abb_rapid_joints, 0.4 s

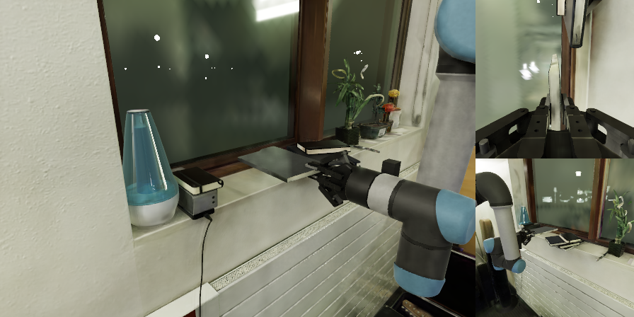R joints -165 -25 113 -267 -108 90, 603 214 62, 100 -7 0, 0 0 -100, 11. Camera 239 743 288, 74 -60 -30, -64 -77 -2
MoveAbsJ [-165.4,-25.4,112.6,-267.3,-108.5,89.8], vmax, fine, tool0;
g_MoveTo 11.2;

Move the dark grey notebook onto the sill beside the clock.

MoveAbsJ [-165.6,-24.4,111.8,-267.4,-108.2,89.8], vmax, fine, tool0;
g_MoveTo 0.0;
